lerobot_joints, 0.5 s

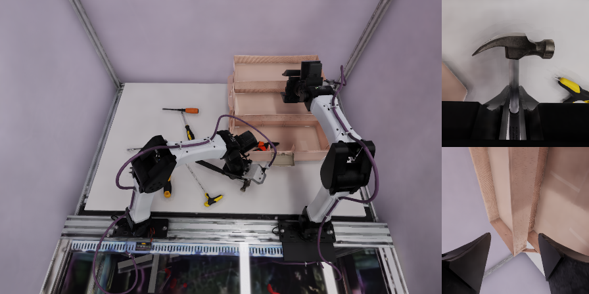R joints 5 99 88 -26 4 92, 505 -232 263, 81 1 -59, -59 -1 -81, 66. L joints -57 115 86 -51 17 56, 200 -40 59, -14 -29 -95, -90 43 0, 12. Camera -205 -8 944, 52 2 -85, 3 -100 -1
{"right_j1.pos": 5.3, "right_j2.pos": 99.0, "right_j3.pos": 88.4, "right_j4.pos": -26.4, "right_j5.pos": 3.8, "right_j6.pos": 92.2, "right_grip.pos": 72, "left_j1.pos": -57.0, "left_j2.pos": 115.0, "left_j3.pos": 85.8, "left_j4.pos": -51.0, "left_j5.pos": 17.5, "left_j6.pos": 55.9, "left_grip.pos": 13}

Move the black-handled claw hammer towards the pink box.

{"right_j1.pos": 5.3, "right_j2.pos": 99.0, "right_j3.pos": 88.4, "right_j4.pos": -26.4, "right_j5.pos": 3.8, "right_j6.pos": 92.2, "right_grip.pos": 71, "left_j1.pos": -58.2, "left_j2.pos": 118.9, "left_j3.pos": 81.3, "left_j4.pos": -43.9, "left_j5.pos": 19.1, "left_j6.pos": 58.5, "left_grip.pos": 0}
